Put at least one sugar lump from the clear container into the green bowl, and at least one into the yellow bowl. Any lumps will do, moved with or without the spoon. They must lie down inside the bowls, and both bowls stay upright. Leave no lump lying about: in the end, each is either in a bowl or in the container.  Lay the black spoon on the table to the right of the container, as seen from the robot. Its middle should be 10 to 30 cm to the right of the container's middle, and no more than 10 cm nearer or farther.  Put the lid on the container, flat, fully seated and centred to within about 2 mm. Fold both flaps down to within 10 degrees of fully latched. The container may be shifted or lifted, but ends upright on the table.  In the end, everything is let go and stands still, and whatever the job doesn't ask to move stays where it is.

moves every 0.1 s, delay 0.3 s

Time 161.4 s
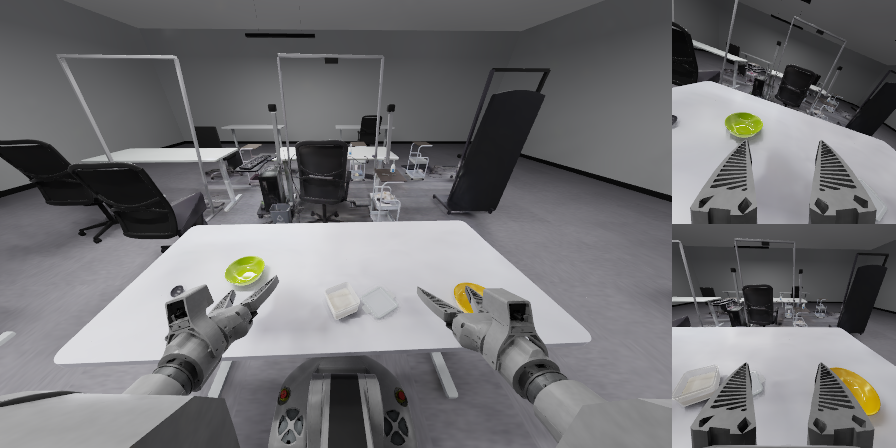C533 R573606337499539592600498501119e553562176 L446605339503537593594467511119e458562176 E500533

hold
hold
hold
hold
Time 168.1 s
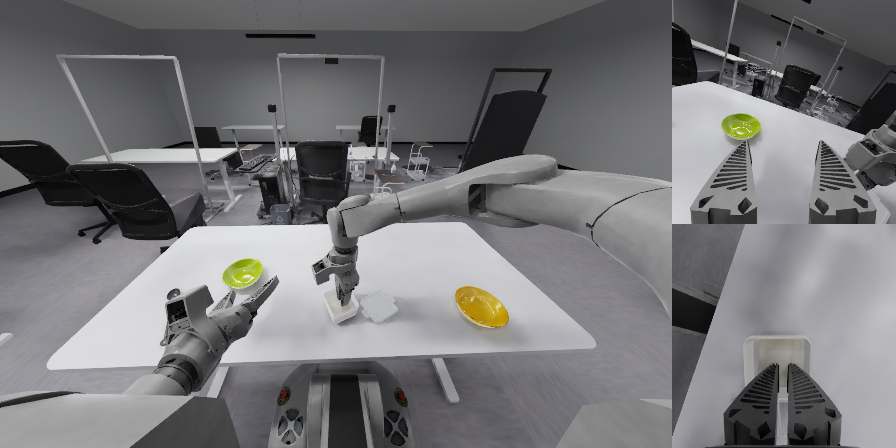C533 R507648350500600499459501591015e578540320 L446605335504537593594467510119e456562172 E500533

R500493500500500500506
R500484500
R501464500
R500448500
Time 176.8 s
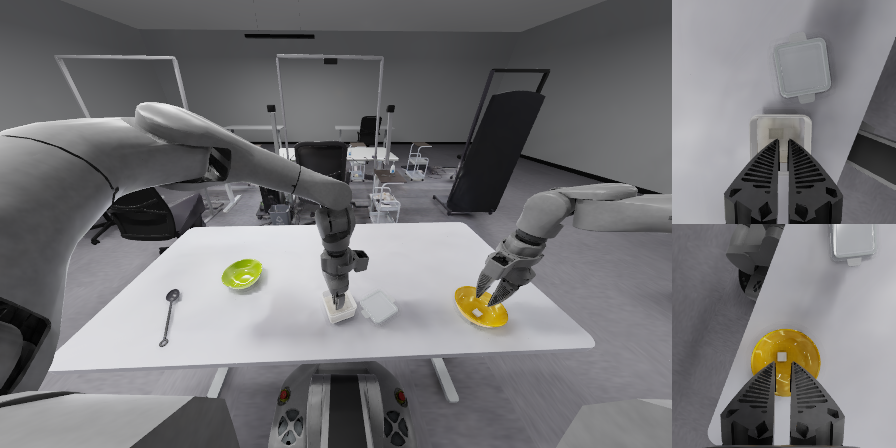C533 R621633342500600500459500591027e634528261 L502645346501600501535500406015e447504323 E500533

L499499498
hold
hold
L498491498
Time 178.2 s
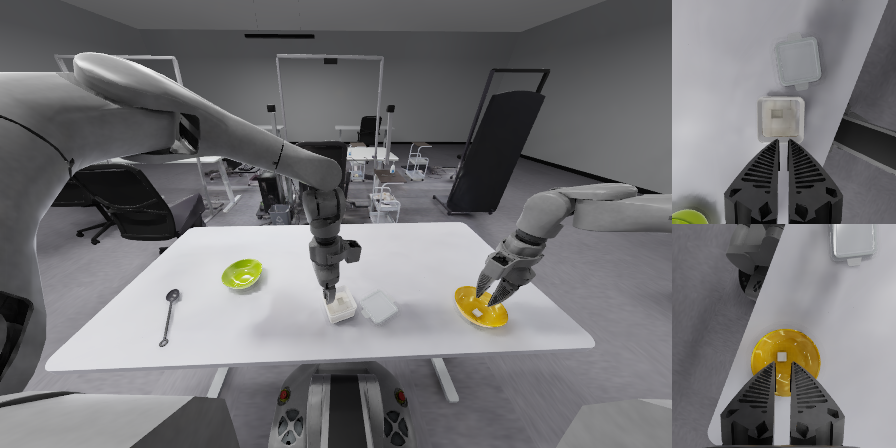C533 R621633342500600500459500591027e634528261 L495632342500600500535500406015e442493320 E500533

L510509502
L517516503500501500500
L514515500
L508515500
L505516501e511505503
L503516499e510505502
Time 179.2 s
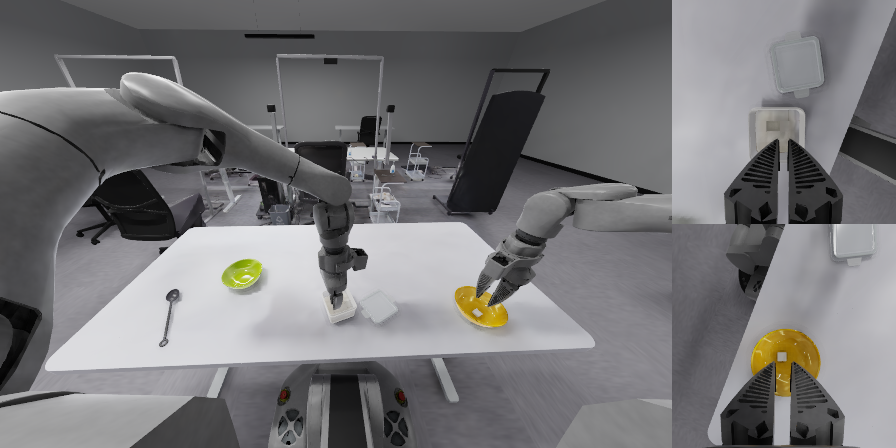C533 R621633342500600500459500591027e634528261 L501641343500600500535500406015e449498322 E500533

L500507500
L500507501
L500508501
L500507500
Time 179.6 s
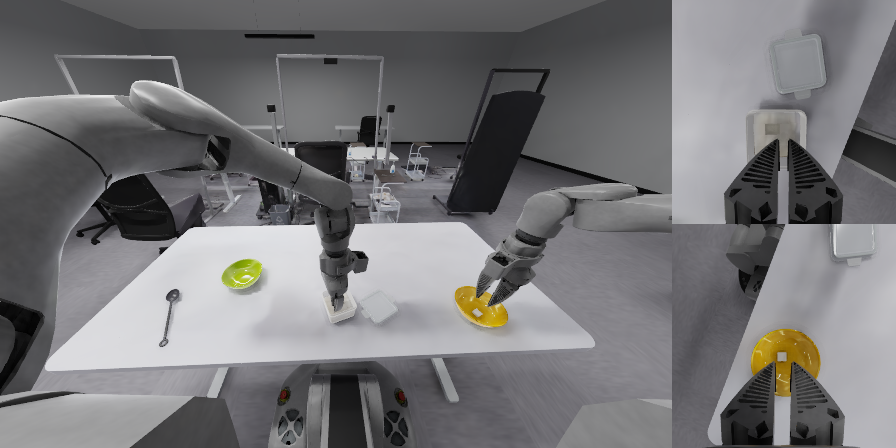C533 R621633342500600500459500591027e634528261 L501644343500600500534500406015e450500322 E500533

L500505500
L500503501
hold
hold
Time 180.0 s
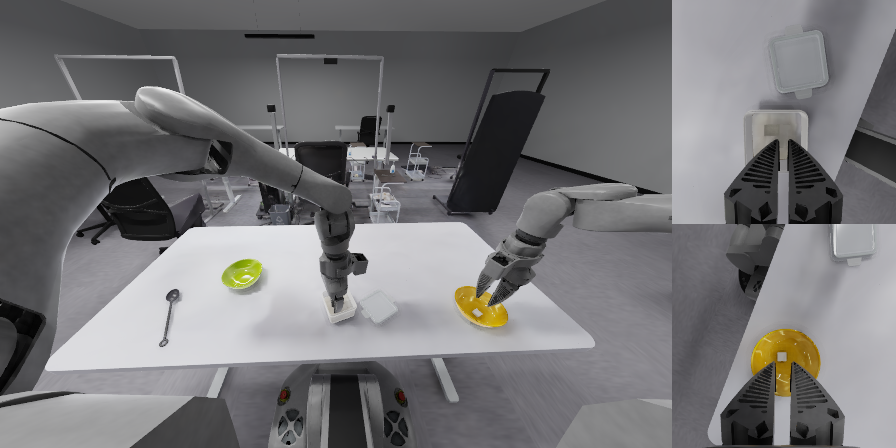C533 R621633342500600500459500591027e634528261 L501646343500600500535500406015e450501322 E500533

hold
L500501500500501500506
L500501500500500500506
hold
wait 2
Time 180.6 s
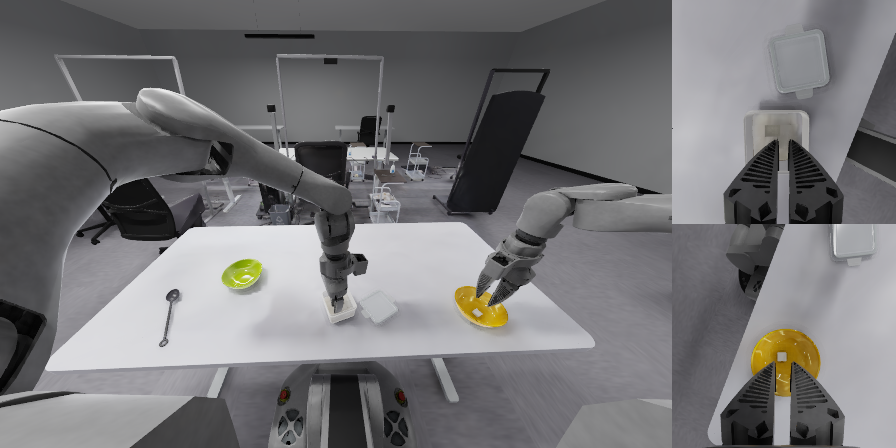C533 R621633342500600500459500591027e634528261 L501646344500600500534500406019e450501323 E500533

hold
L500503500
L500506500
L500505500500500500495
L500504500500501500495
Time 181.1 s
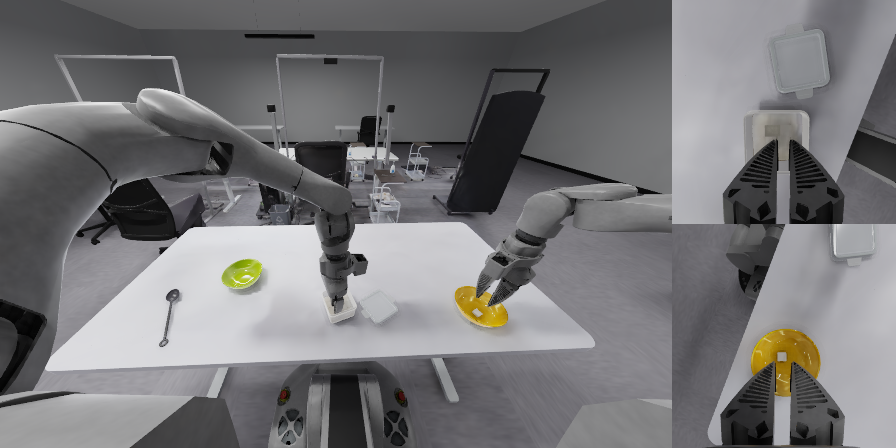C533 R621633342500600500459500591027e634528261 L501647344500600500535500406020e450502323 E500533

L500502499500501500493
L500501500500500500493
L500501500500500500494
L500500500500500500495
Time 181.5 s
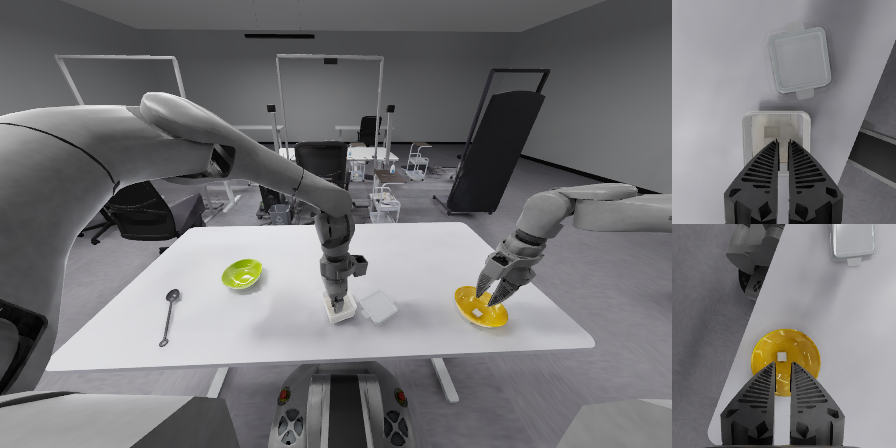C533 R621633342500600500459500591027e634528261 L501648344501600500534500406015e450502323 E500533

L500500500500500500506
L500492500
L500483500
L499463501
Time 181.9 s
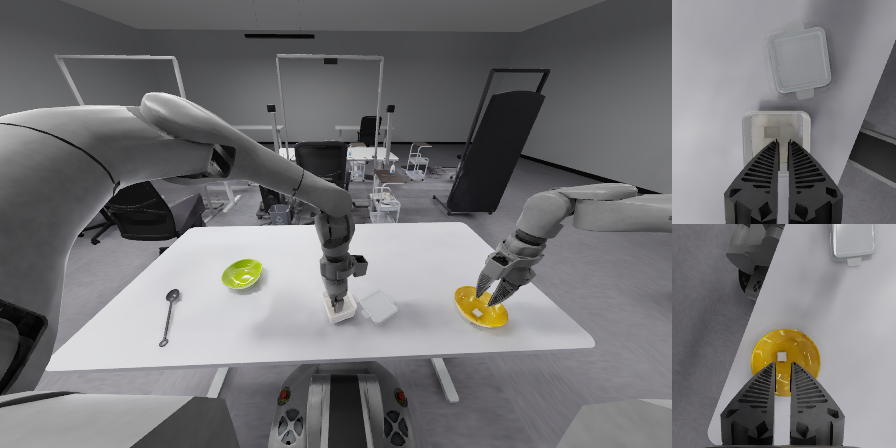C533 R621633342500600500459500591027e634528261 L501648344501600500534500406015e450501323 E500533

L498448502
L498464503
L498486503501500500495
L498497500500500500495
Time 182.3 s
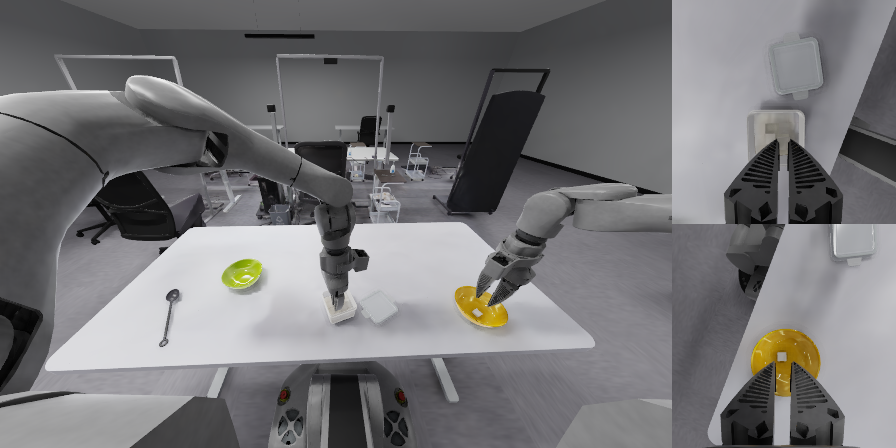C533 R621633342500600500459500591027e634528261 L502636343501600500534499406009e449497321 E500533

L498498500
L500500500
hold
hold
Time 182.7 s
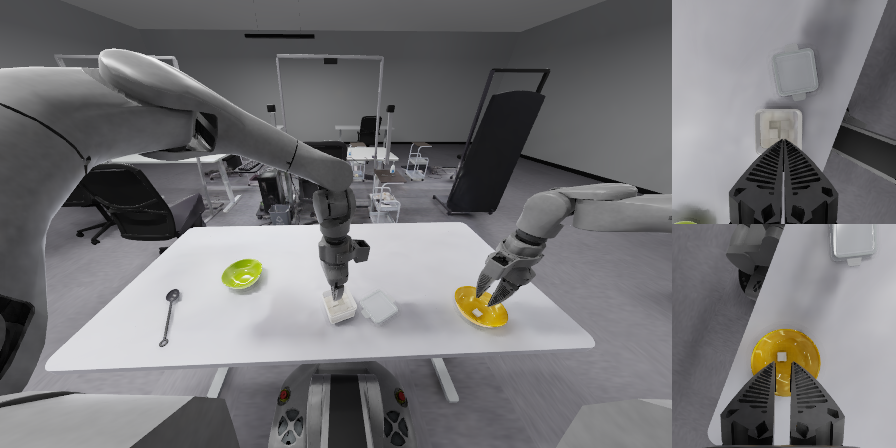C533 R621633342500600500459500591027e634528261 L501633343501600500534500406000e449493320 E500533

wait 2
L512503505500500500515
L521506508500500500515
L522507506499500501509
L513505503
L508509501
L505512500e514503500
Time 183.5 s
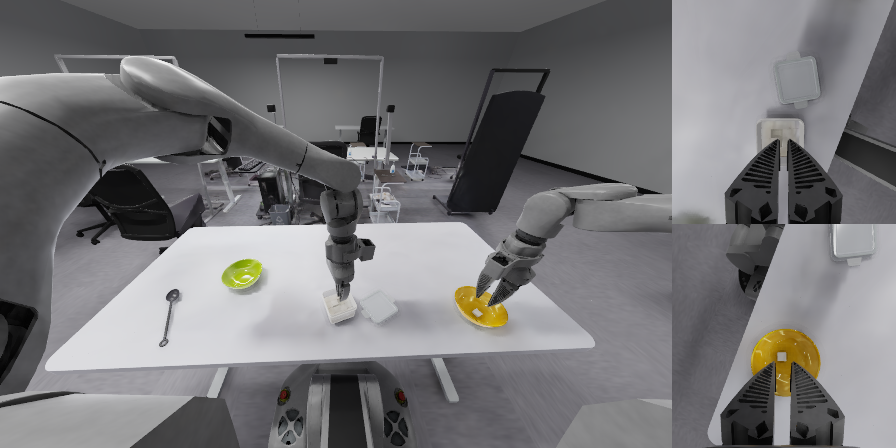C533 R621633342500600500459500591027e634528261 L508635346501600501535500406014e453494320 E500533

L505512500e513502499
L507507503
L505506502
L503507501
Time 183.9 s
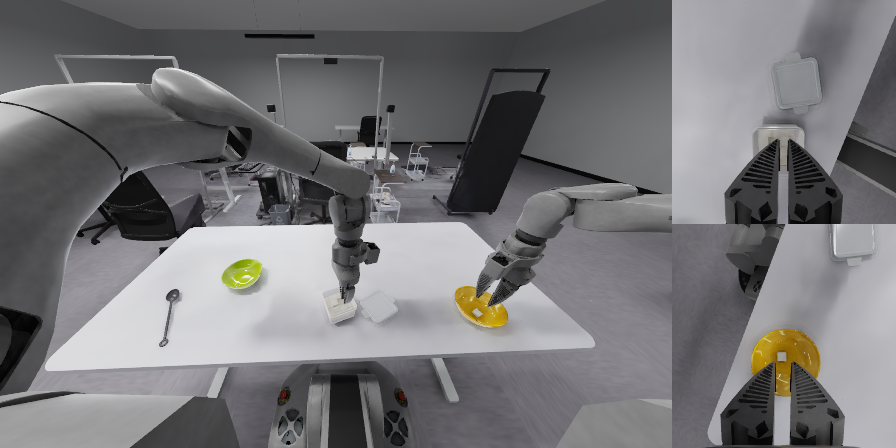C533 R621633342500600500459500591027e634528261 L510639346500600500535500406014e459497321 E500533

L503507501
L503507501
L503506501
L502505501e507500499
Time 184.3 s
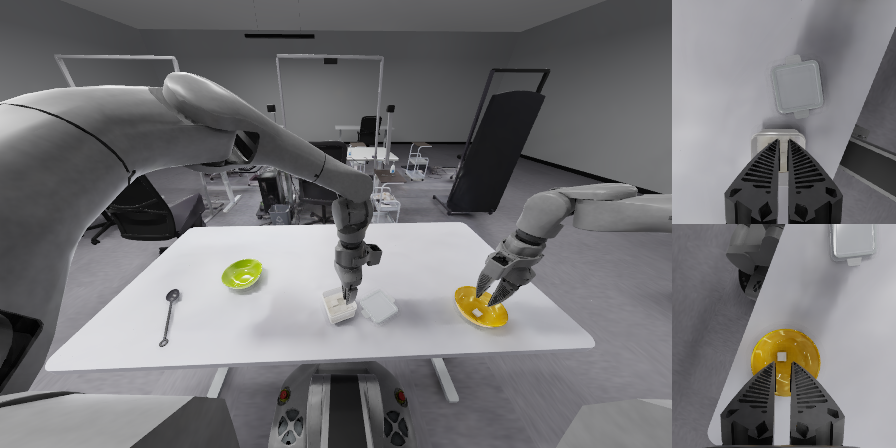C533 R621633342500600500459500591027e634528261 L511641347500600500535500406014e461498321 E500533

L501504501e506498499
L503499501
L502499501
hold
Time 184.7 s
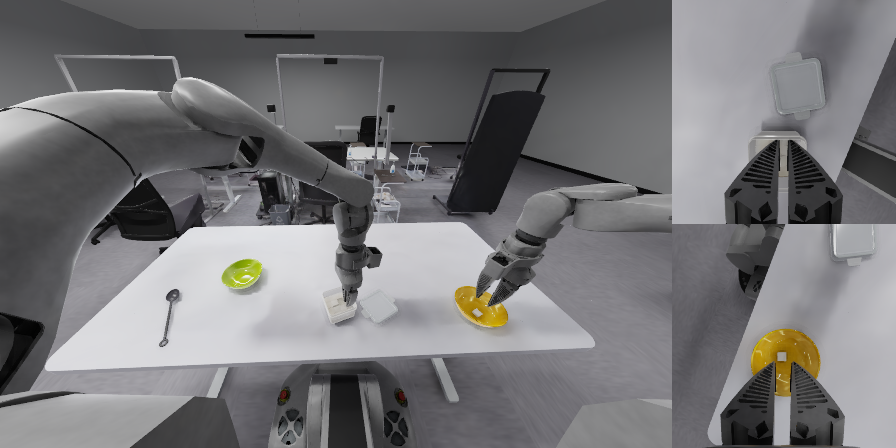C533 R621633342500600500459500591027e634528261 L512643347500600500535500406014e463499321 E500533

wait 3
L500502500
L500505500
L500506500
L499507500
L499507500
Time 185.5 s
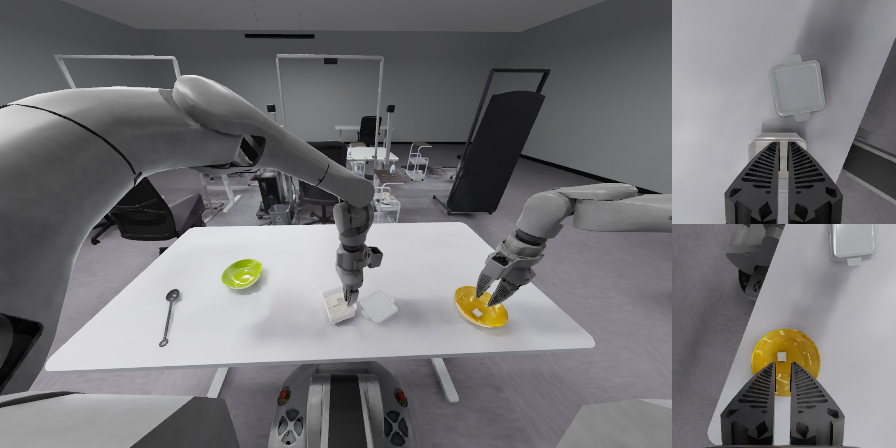C533 R621633342500600500459500591027e634528261 L512643347500600500535500406014e464499321 E500533

L500507500
L500505499
L500503499
hold
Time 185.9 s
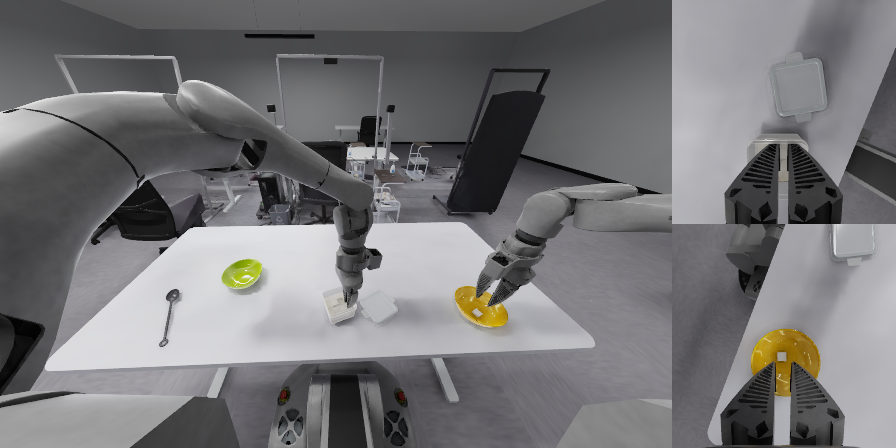C533 R621633342500600500459500591027e634528261 L512645348500600500535500406014e464500321 E500533

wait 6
L500500499500500500507
L500500499500500500507
hold
hold
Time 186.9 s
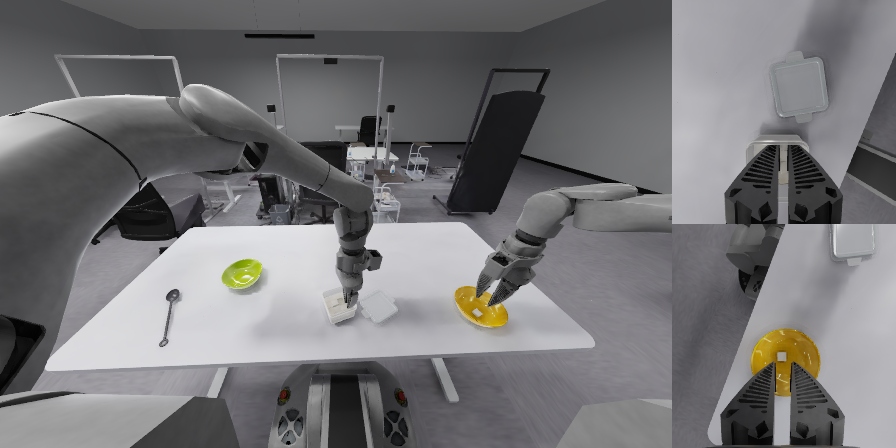C533 R621633342500600500459500591027e634528261 L512646348500600500535500406016e464501321 E500533

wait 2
L500503500
L500506500
L500505500500500500495
L500503500500500500495
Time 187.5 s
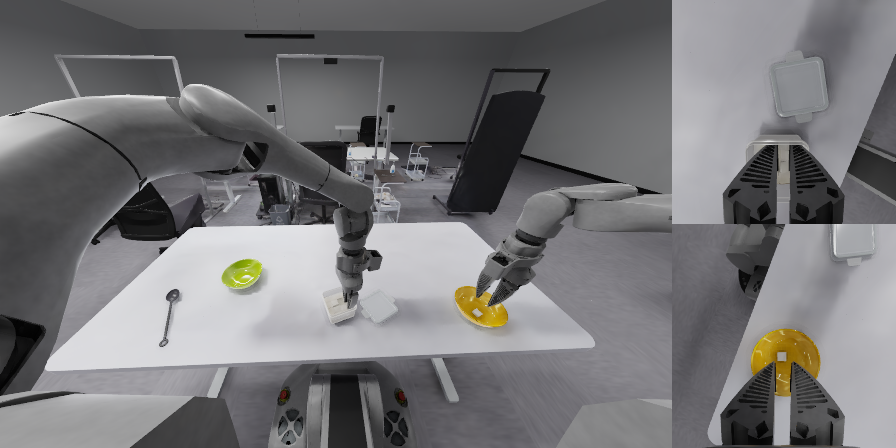C533 R621633342500600500459500591027e634528261 L512646347500600500535500406020e464501321 E500533

L500501500500500500493
L500500501500500500493
L500500501501500500495
L500500501501500500495
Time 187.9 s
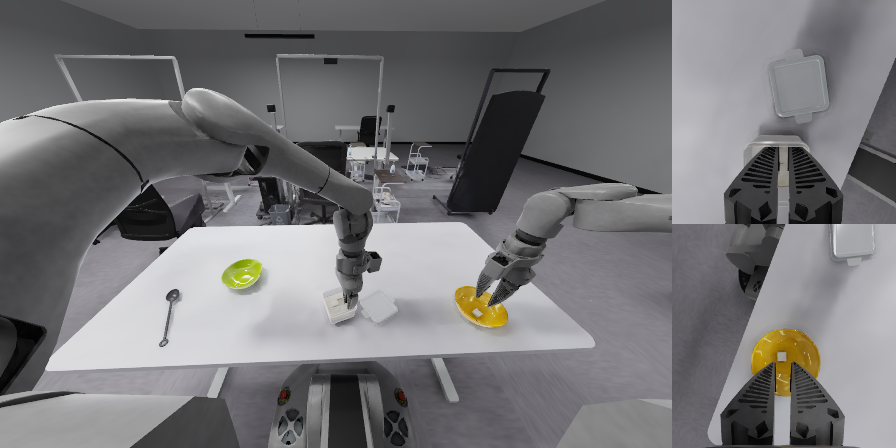C533 R621633342500600500459500591027e634528261 L512648347500600500535499406015e464502321 E500533

L500491500500500500506
L500482500
L499463501
L499449501
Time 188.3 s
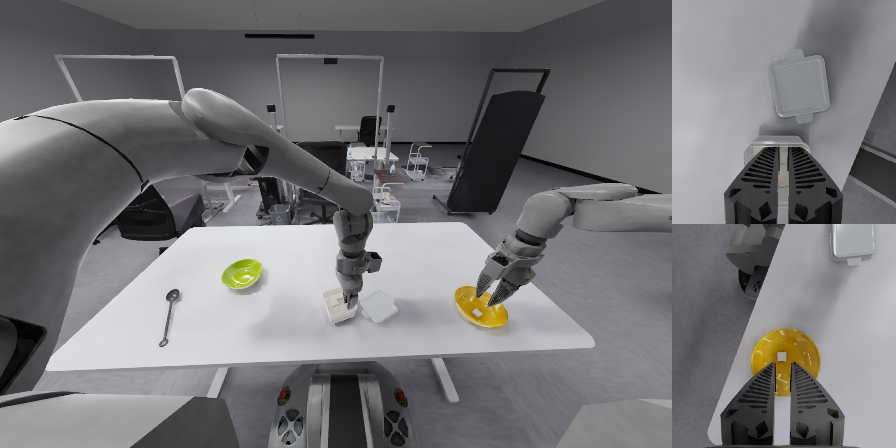C533 R621633342500600500459500591027e634528261 L512647347500600500535500406015e464500321 E500533

L498464503
L497487503
L498498499
L499498499
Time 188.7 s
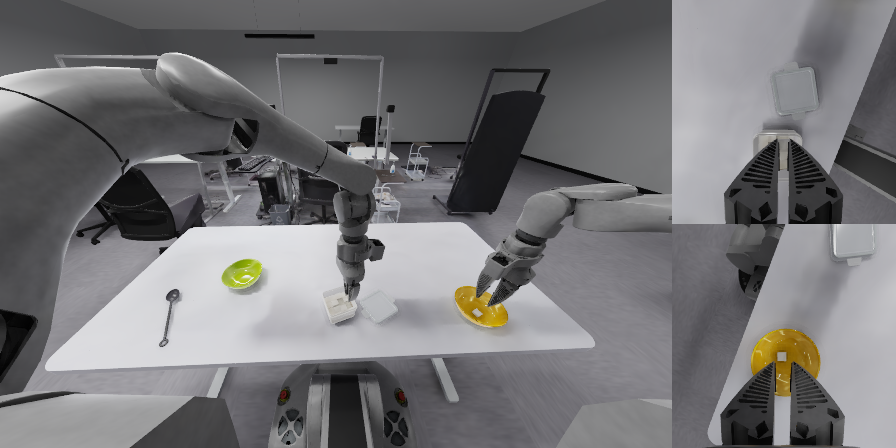C533 R621633342500600500459500591027e634528261 L513633348501600500535500406015e462493319 E500533

L499498499
L498499499
hold
hold
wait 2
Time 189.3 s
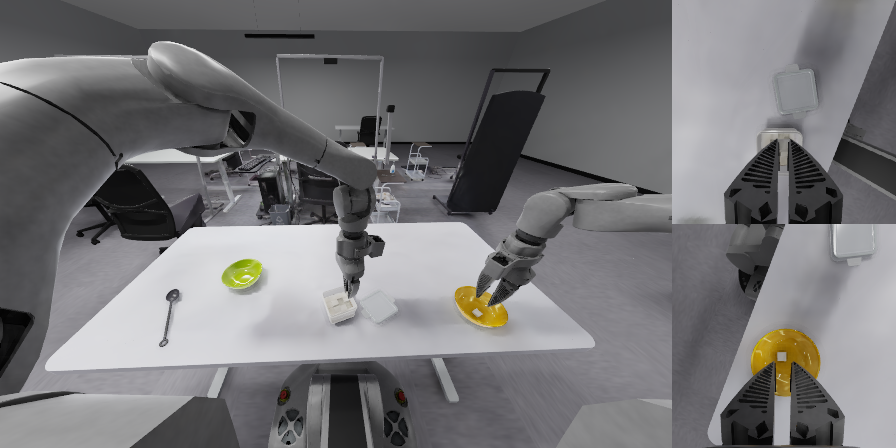C533 R621633342500600500459500591027e634528261 L512632347500600500535500406015e461491318 E500533

R491501501500500500540 L491499503
R482501502500500500540 L483500505
R463504503500499500540 L464500512
R449506505500498500540 L450501516
R441507505499497500540e493473536 L443500519
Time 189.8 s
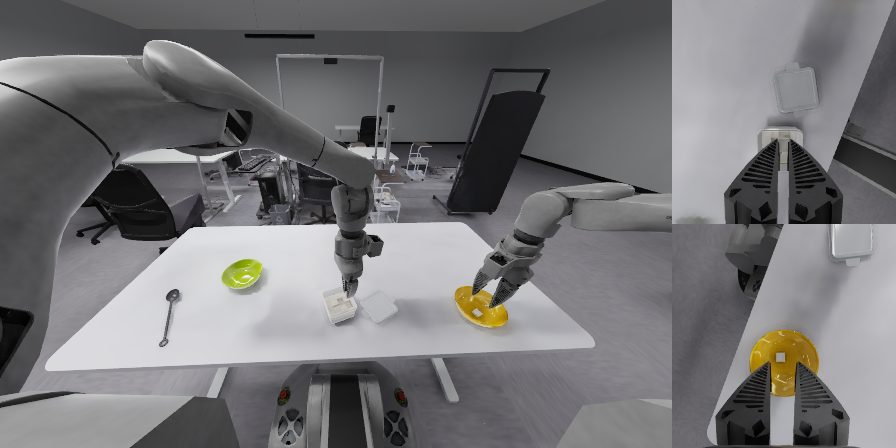C533 R618633343500600500459500591062e634526264 L509632348500600500535500406015e457491318 E500533

R440508504499496500531e488473543 L443499519
R442507505499496498516 L442499520
R440508505499496499506 L443499520
R440511502499496499500 L444499519
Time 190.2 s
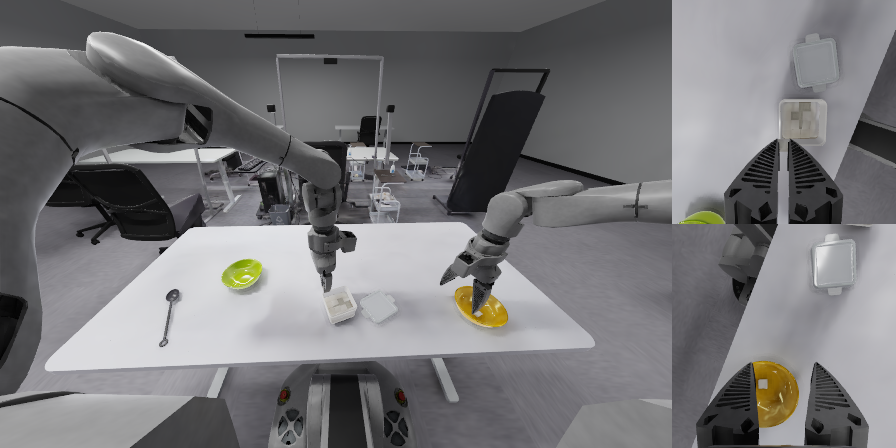C533 R595635347499600501457499590114e631519275 L486633355499600500534500406015e444490318 E500533

R440511501498497499500 L444499519
R441511501498497499500e471510542 L444498520e465505490
R442512502499497499500e469515539 L444498521e467508490
R452513497498498499500 L443501518
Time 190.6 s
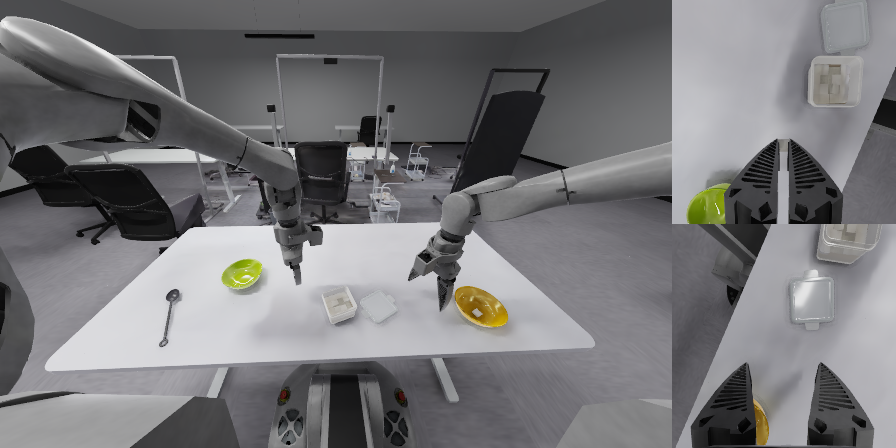C533 R570637351499600501453499588119e623516292 L461633363499600500535500406015e430489315 E500533

R459511498 L442501518
R471507499 L443499521
R481505499499498500500 L442499521
R491503499 L447508519e485520499
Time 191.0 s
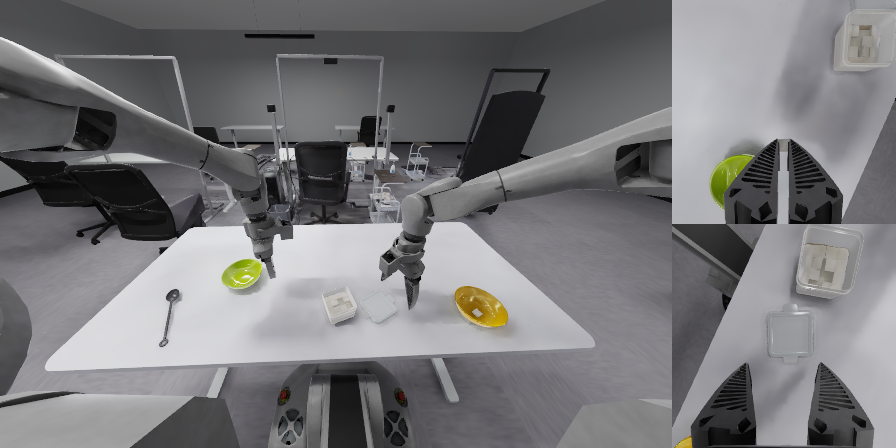C533 R550639353500600501451499587119e612518305 L437633371500600500535500406015e419492312 E500533

R496502498 L452517516e488527503
R498501497 L468533505
R498501497 L483541501
R499500498 L494533499
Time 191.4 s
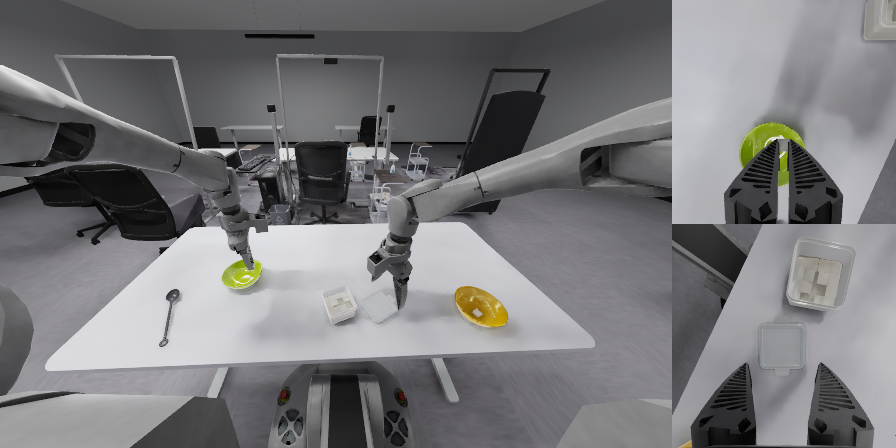C533 R545640354500600501449500586119e607520309 L416634380500600501535501406015e414497311 E500533

L498523498
L501511499499501500514
L501505499499501500514
L502502499500501500509
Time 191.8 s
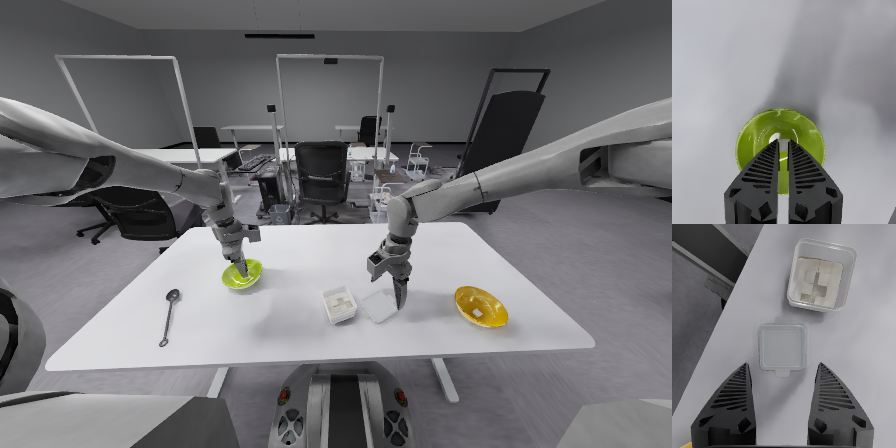C533 R545641353500600500449500586119e607520309 L411647380500600500536500407017e414505314 E500533

L502502499
hold
hold
hold
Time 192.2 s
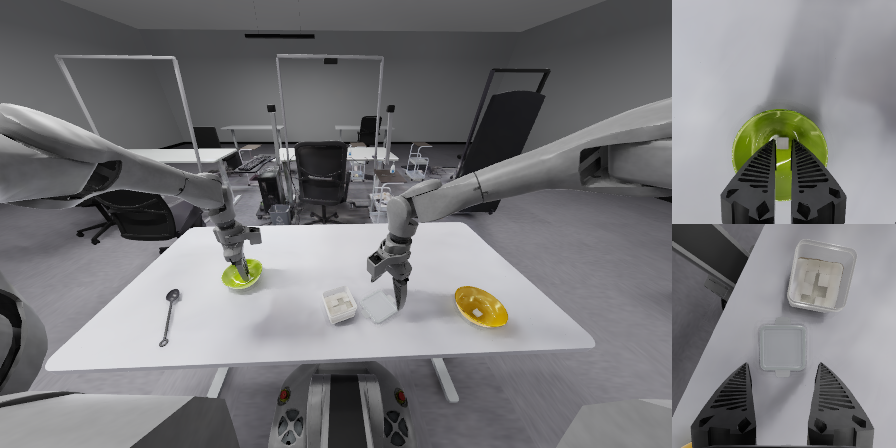C533 R545641353500600500449500586119e607520309 L411647380500600500535500406027e415506314 E500533

L500492500
L500483500
L499471500
L498463500
L498469501e491485489
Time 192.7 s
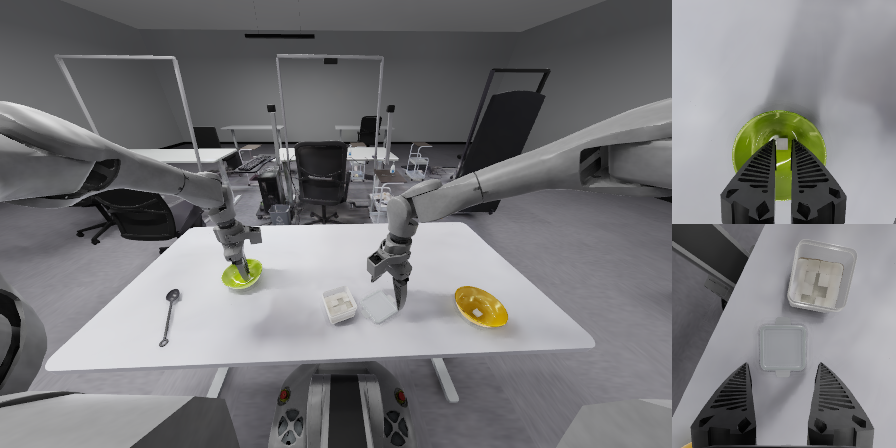C533 R545641353500600500449500586119e607520309 L412645380501600500535500406027e414504313 E500533

L498479502e492492492
L498492498
L498497499
hold
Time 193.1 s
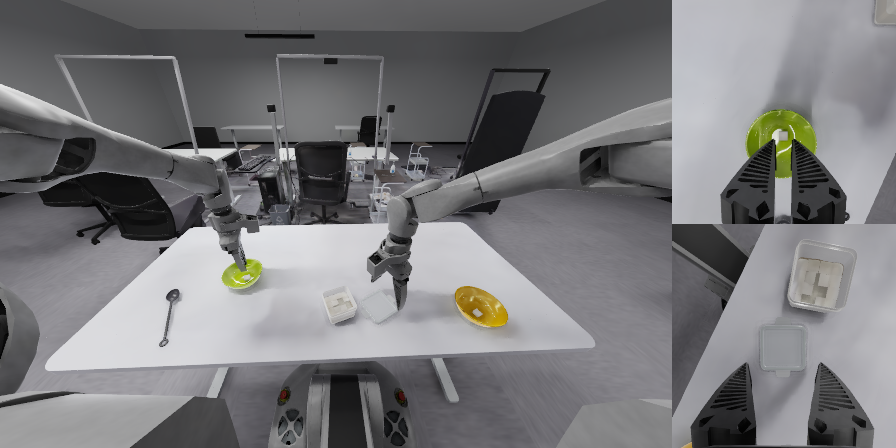C533 R545641353500600500449500586119e607520309 L412633380500600500535500406027e412499310 E500533

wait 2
R490510494
R480519487
R485523488
R494522493
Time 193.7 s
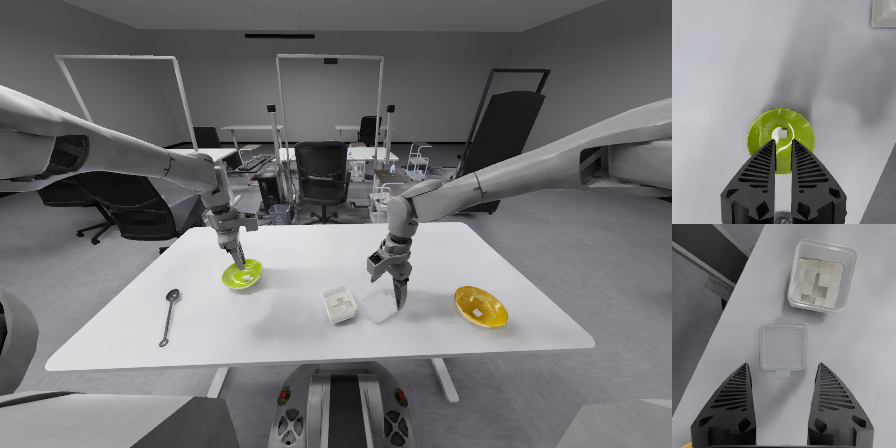C533 R543641353499600500449500586119e607521310 L411633380500600500535500406027e411498310 E500533

R499517499
R501514501
R502509502
R502506501
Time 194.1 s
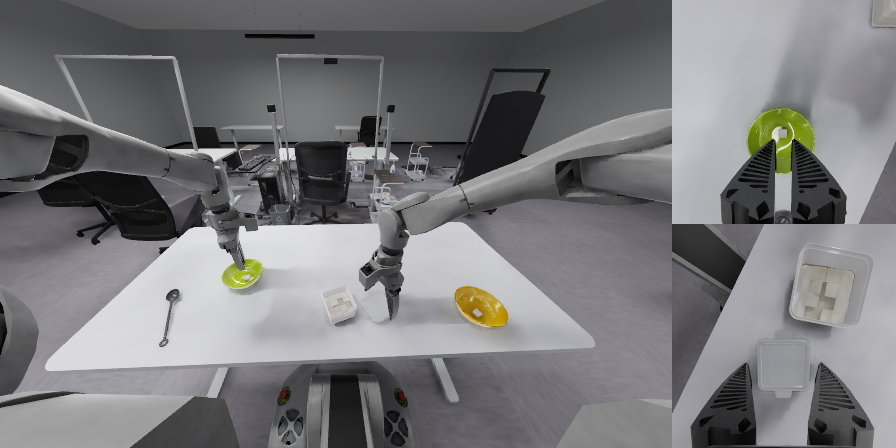C533 R539649349499600499449500586119e604525312 L411633380500600500535500406027e411498310 E500533

R502504501501500499495
R502503501501500499495
R502503501500500499494
R502503501500500499494
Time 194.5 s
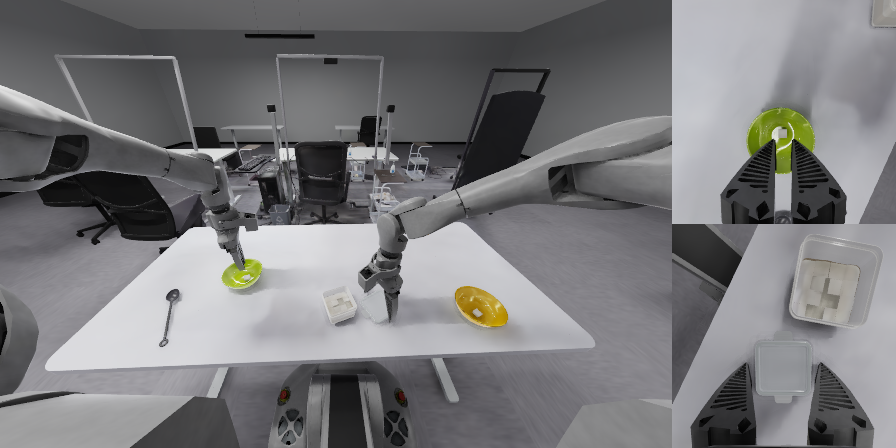C533 R539651349499600500449500586117e603526312 L411632380500600500535500406027e411498310 E500533

R502502500500500500494
R502501500500500500494
R501501500500500500494
R500500501500500500494
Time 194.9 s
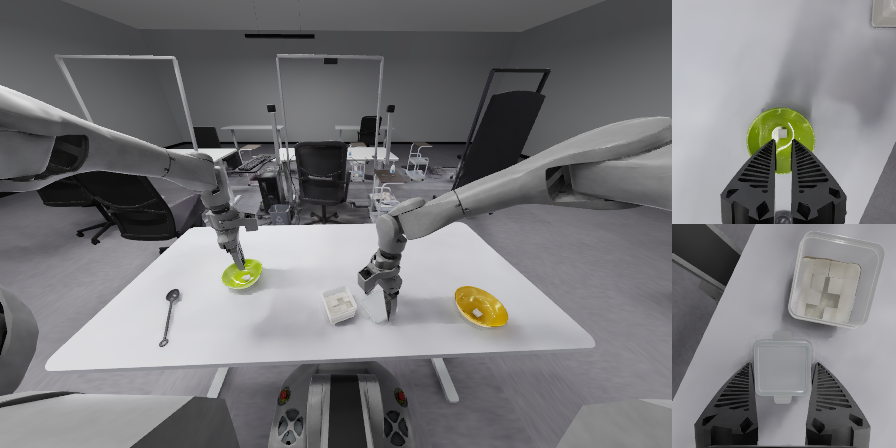C533 R539651349500600500449500586107e603526312 L411632380500600500535500406027e411498310 E500533

R500500501500500500494
R500500500500500500494
R500500500500500500495
R500500500500500500495
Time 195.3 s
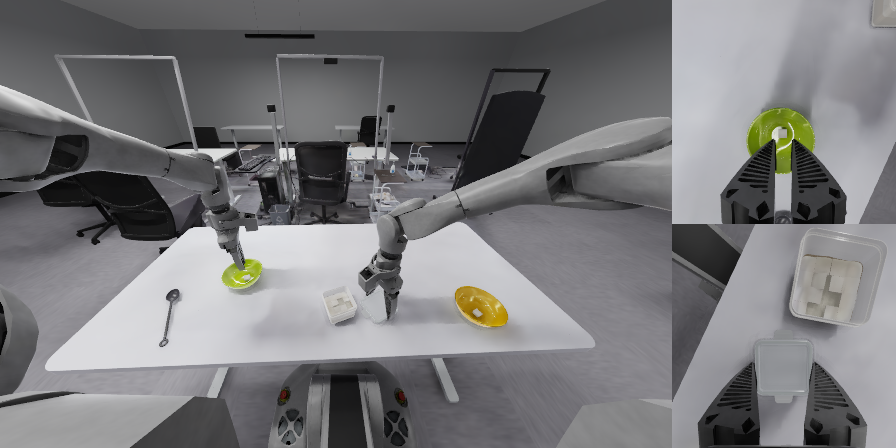C533 R539651349500600500449500586099e603526312 L411632380500600500535500406027e411498310 E500533

R499483501500500500507
R499465501
R495460510501505500500
R492464518501509500500e497493502
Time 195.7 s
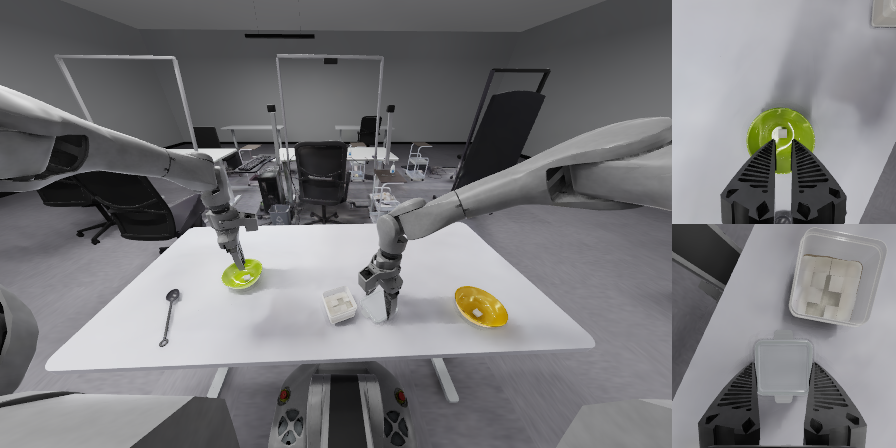C533 R539650349500600499449501586099e603525312 L411632380500600500535500406027e411498310 E500533

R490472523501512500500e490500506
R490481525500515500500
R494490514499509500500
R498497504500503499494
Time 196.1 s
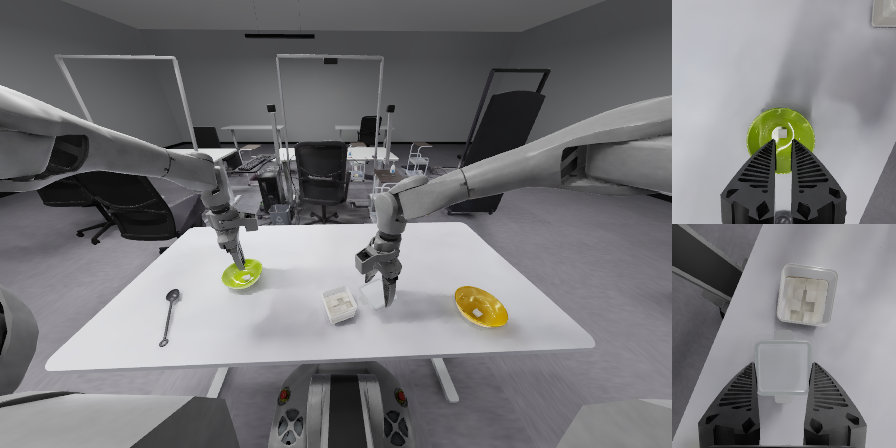C533 R536635355500600501458499591098e602521313 L411632380500600500535500406027e411498310 E500533

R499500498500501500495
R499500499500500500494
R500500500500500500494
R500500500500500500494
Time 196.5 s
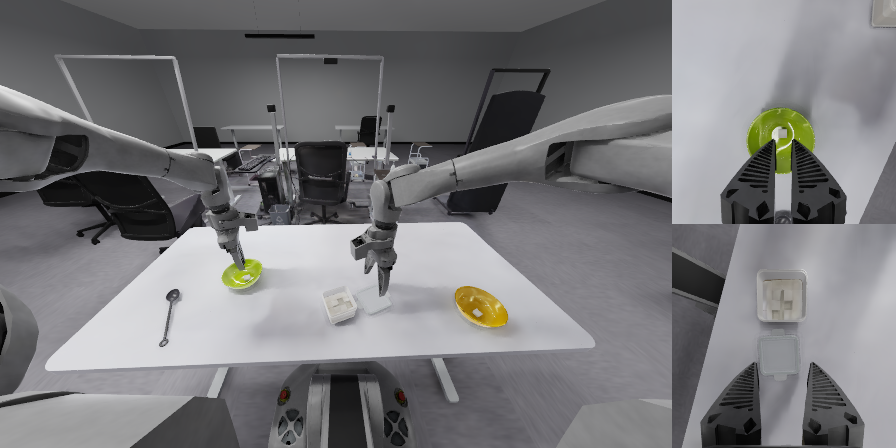C533 R535633359500600500465500594089e599521315 L411632380500600500535500406027e411498310 E500533

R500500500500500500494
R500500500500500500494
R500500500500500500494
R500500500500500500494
